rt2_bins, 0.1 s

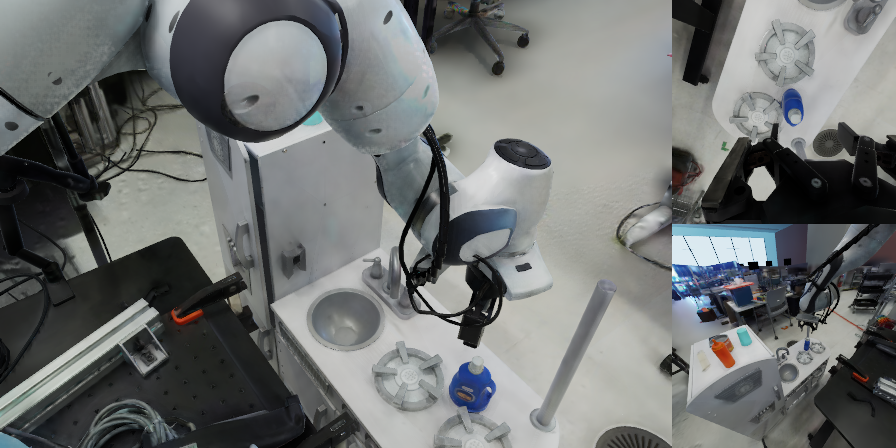R 676 -30 204, 3 1 -100, 87 50 3, 73. Camera 190 -365 924, 40 62 -67, 84 -54 0

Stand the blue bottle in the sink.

0 128 127 125 126 128 129 42
